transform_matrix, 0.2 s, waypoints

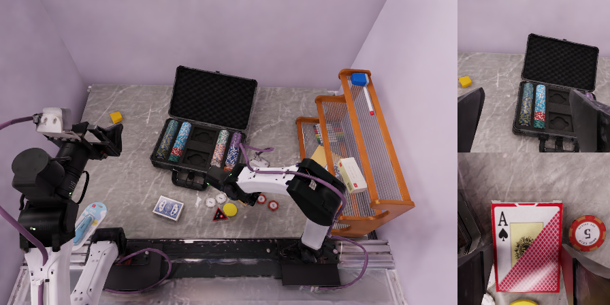R 220 -110 27, 53 -37 -76, -59 -81 -1, 65. L 212 274 414, 99 -15 4, -16 -97 18, 86. Camera -187 -1 951, 52 -4 -85, -1 -100 4
right matrix: 0.616 -0.585 0.527 0.220 -0.454 -0.811 -0.370 -0.110 0.644 -0.011 -0.765 0.027; gripper: 0.065
left matrix: -0.009 -0.156 0.988 0.212 0.180 -0.972 -0.152 0.274 0.984 0.176 0.037 0.414; gripper: 0.086

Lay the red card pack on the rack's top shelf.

right matrix: 0.614 -0.584 0.530 0.222 -0.461 -0.811 -0.360 -0.108 0.640 -0.024 -0.768 0.048; gripper: 0.053
left matrix: -0.009 -0.156 0.988 0.212 0.180 -0.972 -0.152 0.274 0.984 0.176 0.037 0.415
